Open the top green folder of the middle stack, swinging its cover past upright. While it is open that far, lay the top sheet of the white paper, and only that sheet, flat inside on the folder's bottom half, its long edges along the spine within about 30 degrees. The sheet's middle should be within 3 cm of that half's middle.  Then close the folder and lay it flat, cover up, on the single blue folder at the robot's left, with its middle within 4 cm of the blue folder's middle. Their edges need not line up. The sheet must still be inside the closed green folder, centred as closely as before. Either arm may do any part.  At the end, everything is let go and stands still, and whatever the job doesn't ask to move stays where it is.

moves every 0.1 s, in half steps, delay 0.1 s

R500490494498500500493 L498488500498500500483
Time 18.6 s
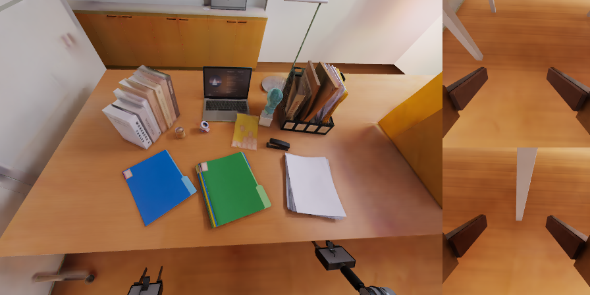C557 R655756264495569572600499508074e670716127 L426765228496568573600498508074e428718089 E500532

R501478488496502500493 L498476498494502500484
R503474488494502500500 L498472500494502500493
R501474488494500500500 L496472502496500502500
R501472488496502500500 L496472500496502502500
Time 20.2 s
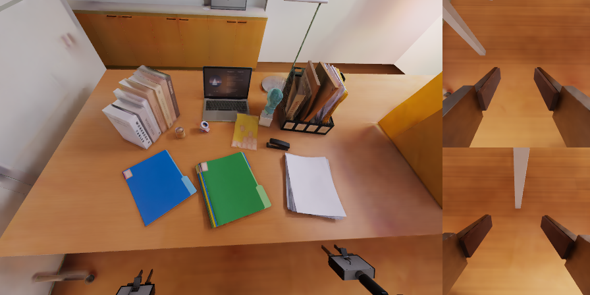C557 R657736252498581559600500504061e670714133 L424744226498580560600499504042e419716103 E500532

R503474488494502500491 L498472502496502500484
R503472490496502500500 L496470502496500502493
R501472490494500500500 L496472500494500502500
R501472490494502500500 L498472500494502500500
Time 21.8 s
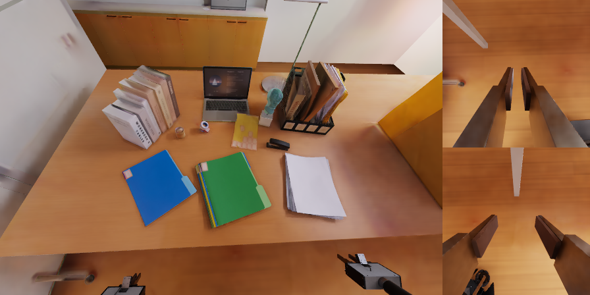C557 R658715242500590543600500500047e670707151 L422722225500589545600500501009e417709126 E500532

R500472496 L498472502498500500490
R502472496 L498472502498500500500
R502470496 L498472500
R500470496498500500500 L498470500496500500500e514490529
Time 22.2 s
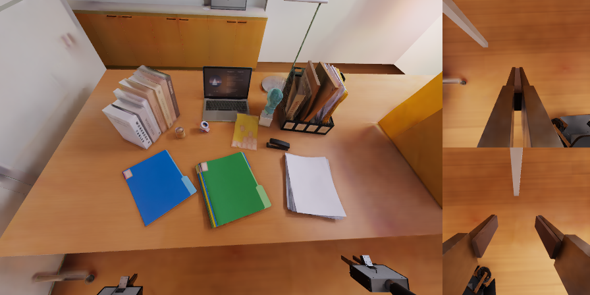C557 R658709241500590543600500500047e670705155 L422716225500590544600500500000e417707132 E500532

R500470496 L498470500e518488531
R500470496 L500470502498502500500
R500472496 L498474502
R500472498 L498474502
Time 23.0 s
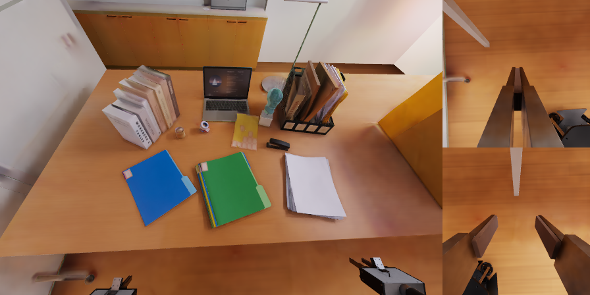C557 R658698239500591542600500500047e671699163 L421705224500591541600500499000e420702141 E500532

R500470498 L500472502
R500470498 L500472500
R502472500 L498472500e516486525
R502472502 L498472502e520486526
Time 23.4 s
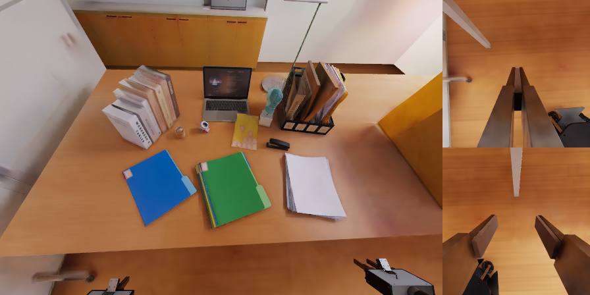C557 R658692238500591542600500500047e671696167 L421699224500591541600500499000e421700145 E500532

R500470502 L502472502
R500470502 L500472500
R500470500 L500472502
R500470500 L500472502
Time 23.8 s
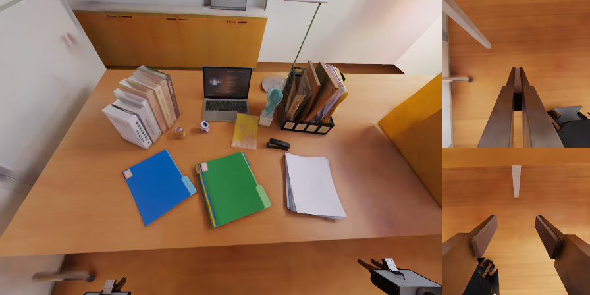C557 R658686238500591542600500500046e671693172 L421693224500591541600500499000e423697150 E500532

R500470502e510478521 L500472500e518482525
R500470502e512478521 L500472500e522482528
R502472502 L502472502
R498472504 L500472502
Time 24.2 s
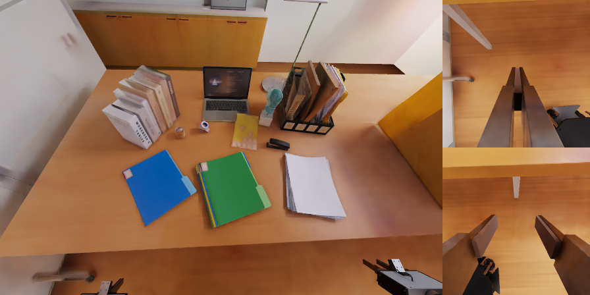C557 R658680238500591542600500500046e672689176 L421688224500591541600500500000e425694154 E500532

R496472504 L500472502
R496472506 L500472502
R496472506 L500472500e520478526
R496470506 L500472500e524478526
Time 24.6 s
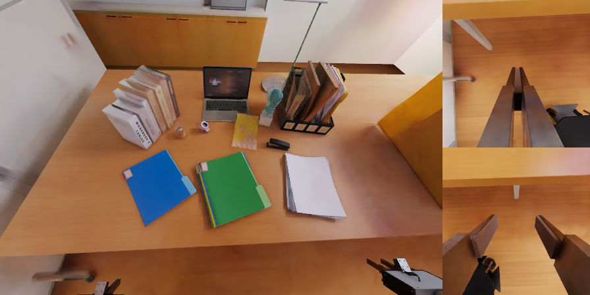C557 R658674239500591542600500500046e672684181 L421682224500591541600500500000e426690159 E500532

R496470506 L502472502
R496472506 L500472502
R496474506 L500474502
R493476510500496500500 L504474504
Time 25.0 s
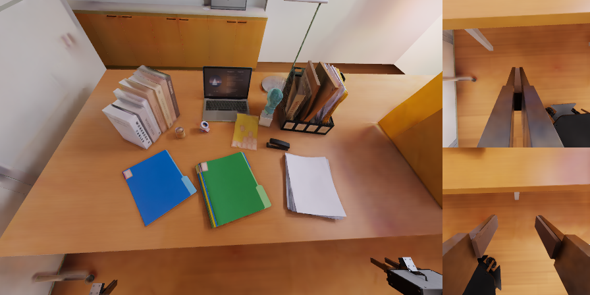C557 R657668240500591542600500500046e671679185 L421676224500591541600500499000e429686163 E500532

R489476511500494500500 L506474506e520476524
R487476513500494500500 L505474508e522476524
R487476515500492500500 L507474509
R487478513502492500500 L507472509
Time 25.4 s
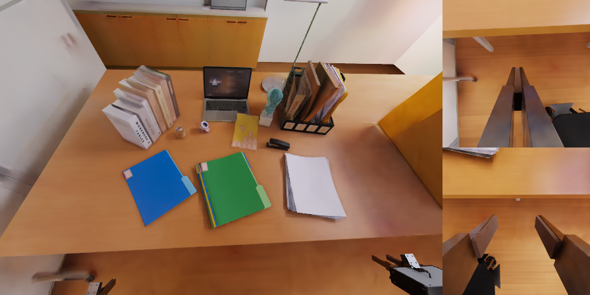C557 R655664243498591542600500504046e670675188 L422672225500591541600500499000e432682167 E500532

R487478513502492500500 L508472507
R487478513500492500500 L506474506
R489478513500494500500 L505476508
R487482515500494500500 L509480511502502500500
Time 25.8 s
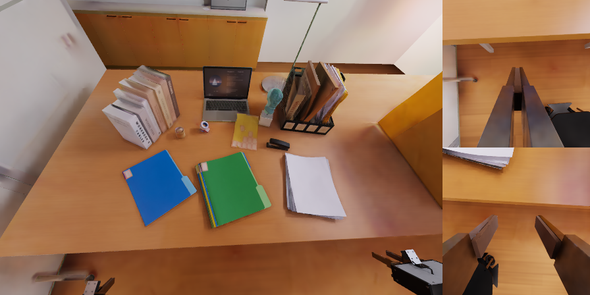C557 R652659246496591542599500510046e668671191 L424666227500591541600500499000e433677171 E500532

R485484517500492500500 L513482515504502500500e519488510
R483484519500490500500 L513482515504502500500e521488510
R483484519500492500500 L515482515504502498500
R483484517500492500500 L515484515506502498500
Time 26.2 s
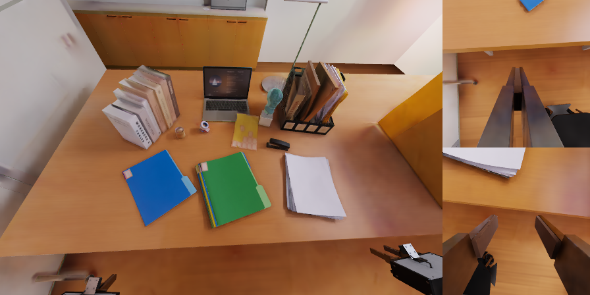C557 R649656249493591541599500516046e666667193 L426662230501590544600500498000e436674173 E500532

R483484517500492500500 L515484515
R483484519500492500500e477484510 L513482515504502500500
R485484519500492500500e475486508 L513482515
R483486517500492500500 L515486517504502500500
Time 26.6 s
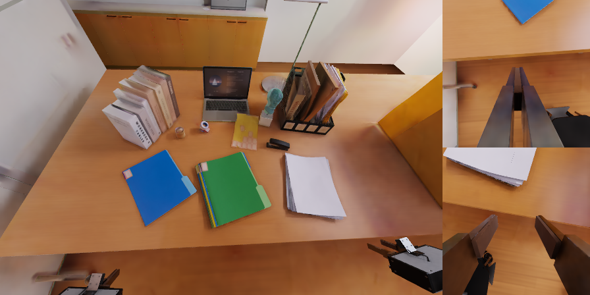C557 R645653253491591541597500522046e663663196 L429658234502589547600500496000e438672174 E500532

R483486517502492500500 L515488519
R483484519502492500500 L515490517504502500500
R483484519500492500500 L517488517506502500500
R483484517500492500500 L517488517
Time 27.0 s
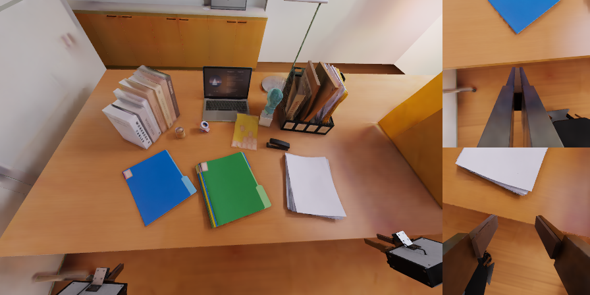C557 R642650257488591540596500528046e660660197 L433656238502587550600500495000e439670175 E500532

R483484517500492500500 L517488517504502498500
R485486519500492500500 L517488517
R485486517500492500500e396484498 L515490517504502500500
R485492507 L507494511e490498501
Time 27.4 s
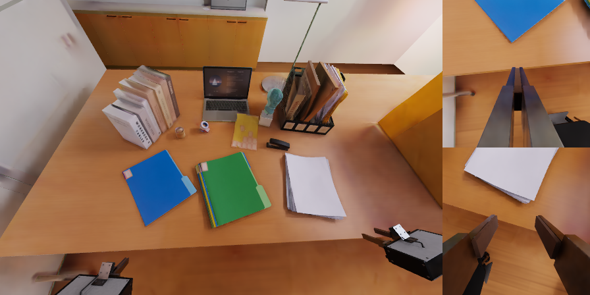C557 R640647261487591540594499533046e654657198 L437654242504585552600500493000e440669176 E500532

R488498501 L507494509e488498501
L509492513502500500500
L511492513
L511494511502502500500
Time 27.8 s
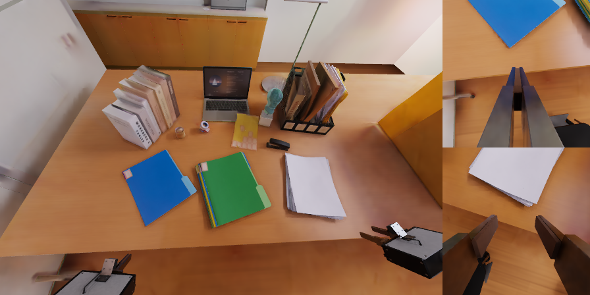C557 R638647261485591540594500534046e645656198 L438652244504585553600500493000e440668177 E500532

L509492509
L507494509502500500500
L507494509
L506496506502502500500e486498501
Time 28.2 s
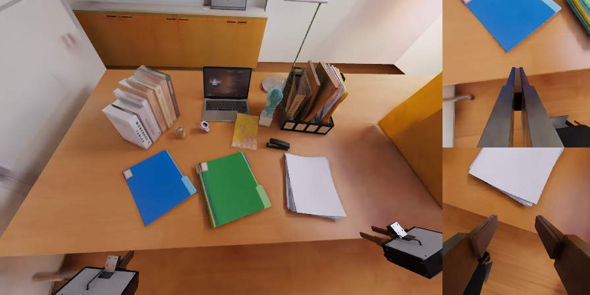C557 R638647261485591540594500534046e645656198 L440651245504584554600500493000e440667177 E500532

L506496506e484500501
L504496506
L504496506502500500500
L504496504
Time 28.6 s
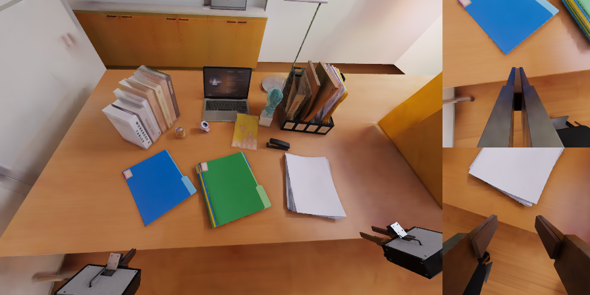C557 R638647261485591540594500534046e645656198 L441650247504583555600500492000e439667177 E500532

L504496504
L504496504
L504498504e488500501
Re488498499 L504498504502500498500e484500499
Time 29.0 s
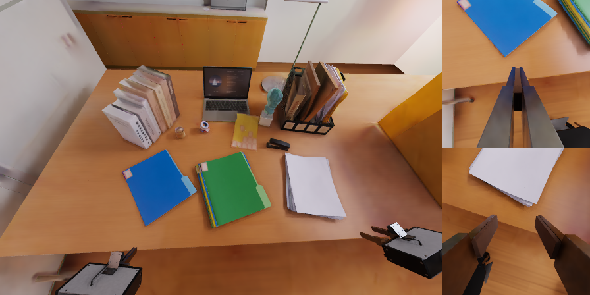C557 R638647261485591540594500534046e645655198 L442650248505583556600500491000e439667178 E500532

Re488498499
L502498502
L502498504
L502498504
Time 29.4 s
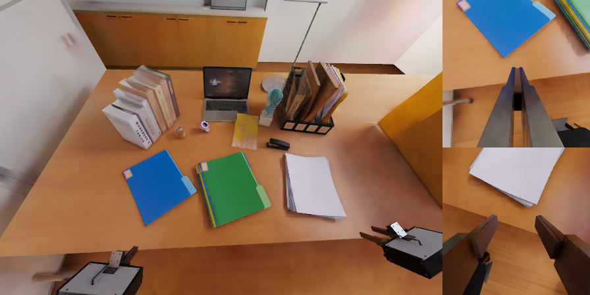C557 R638647261485591540594500534046e644655198 L443650248505583556600500491000e437666178 E500532

L504496502
L504496502
L502498502502500500500
L502498504e488500499
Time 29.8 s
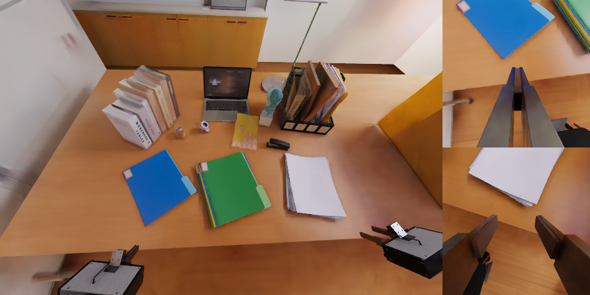C557 R638647261485591540594500534046e644655198 L443649249505582557600500491000e438666178 E500532

Le486498501
hold
hold
hold
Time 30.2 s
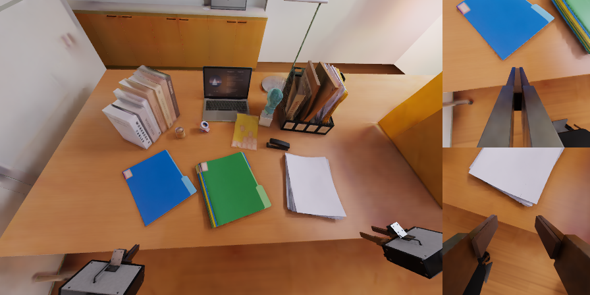C557 R638647261485591540594500534046e644656198 L443649249505582557600500491000e436666178 E500532

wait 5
R500502504507492489500
R499504508516484477500
R501508508516482473504
R501508508516482473500
R499508508518482473505
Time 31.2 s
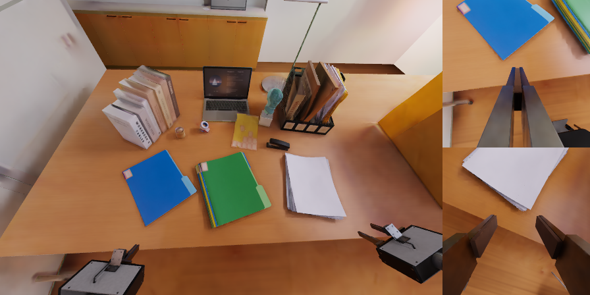C557 R638647263496587550586478545050e645661196 L443649249505582557600500491000e436666178 E500532

R499508508516482473500
R501508508516482473500
R501508510518482473500e504536480
R499508508516482473506e502538478
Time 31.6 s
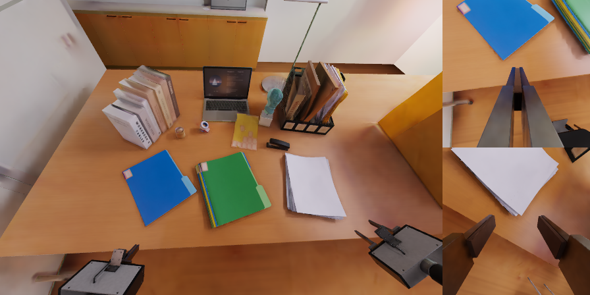C557 R638649265506579561573455552053e648668193 L443649249505582557600500491000e436666178 E500532

R498510506516480473506
R499508508516480473505
R499508508516484475500
R500506504509490485500
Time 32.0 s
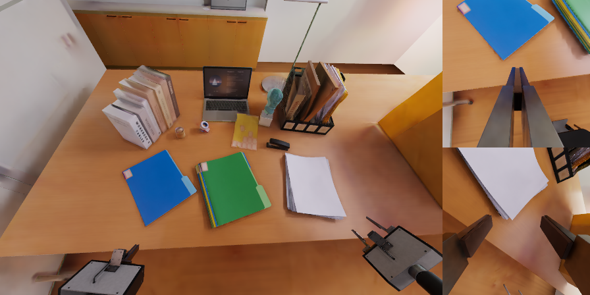C557 R637650267510570571556437554061e651674189 L443649249505582557600500491000e436666178 E500532

R502508504507490485500e499524482
R499504508512488481500e502530478
R498506504511490485500
R500506504509490485507
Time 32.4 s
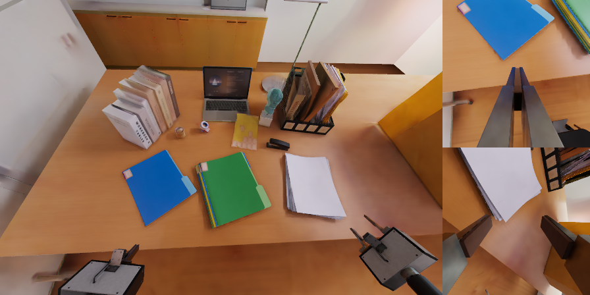C557 R637651269513562578542425552061e653680185 L443649249505582557600500491000e436666178 E500532

R500506504509490485507
R500506504509490487500
R502506502507490489500
R502504502505492488500e503518484
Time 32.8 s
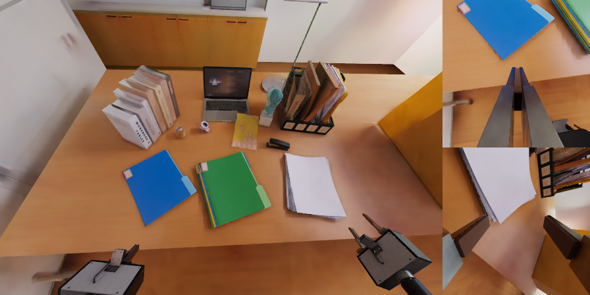C557 R637651269512555583530418550068e657684182 L443649249505582557600500491000e436666178 E500532

R500504504507494489500e501518484
R498504504507492489500
R500504502507492489500
R500504502507494490500
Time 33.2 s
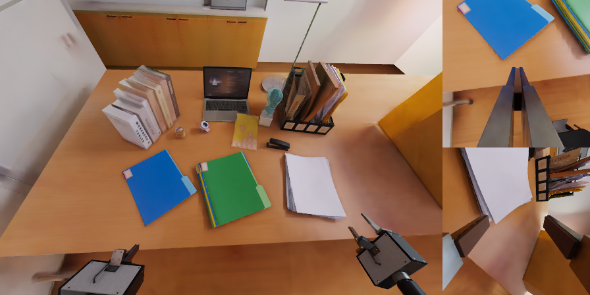C557 R637652270512549586519414546068e660688179 L443649249505582557600500491000e436666178 E500532

R500506502505492490506
R500504504507492489506
R502504504507494489500
R502504502507492489500
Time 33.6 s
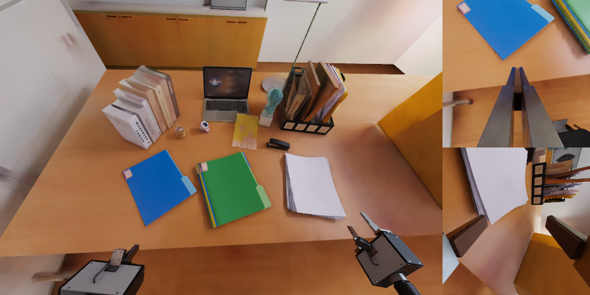C557 R637652271511544589510410543073e664690176 L443649249505582557600500491000e436666178 E500532

R500504502507492490500
R500504502502496494500
hold
hold
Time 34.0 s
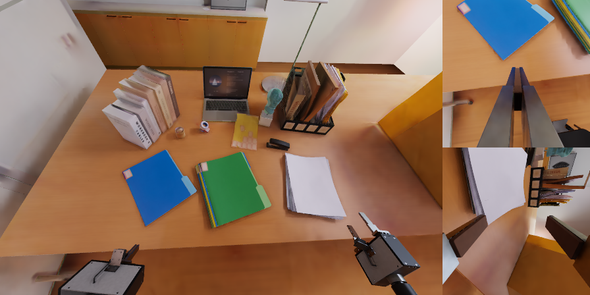C557 R637653271510541591504409540073e667692174 L443649249505582557600500491000e436666178 E500532

hold
R504510504
R506520506
R504522506
R504520506
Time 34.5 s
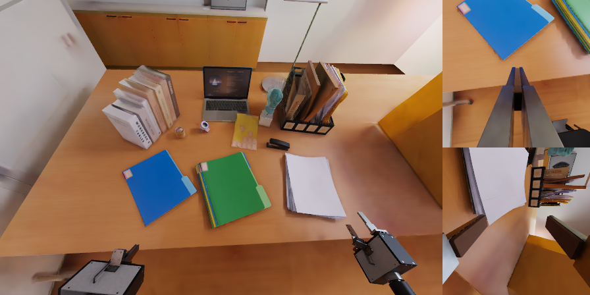C557 R637656273510540591504409540073e668693173 L443649249505582557600500491000e436666178 E500532

R504518506
R504516506
R504512504
R502510502
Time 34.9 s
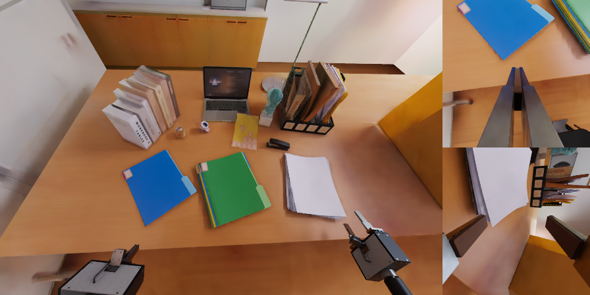C557 R638659274510540591504409540073e669695171 L443649249505582557600500491000e436666178 E500532

R502510504
R502510504
R502510502
R502510502
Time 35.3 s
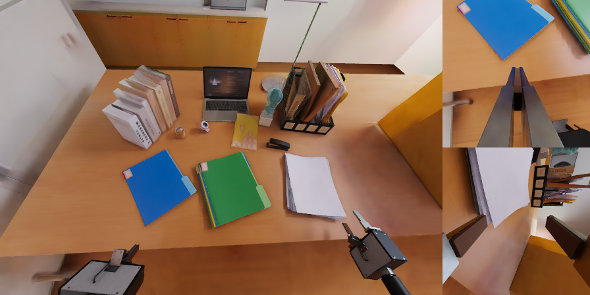C557 R638661275510540591504409540073e669695170 L443649249505582557600500491000e436666178 E500532

R502508502
R502506502
R502506502
R502506502
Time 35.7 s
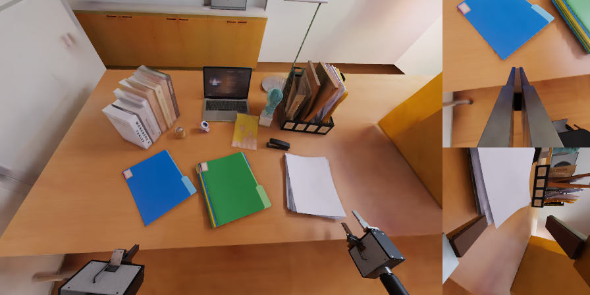C557 R639662275510540591504409540073e670696169 L443649249505582557600500491000e436666178 E500532

R502506502
R502506502
R502506502
R500504502
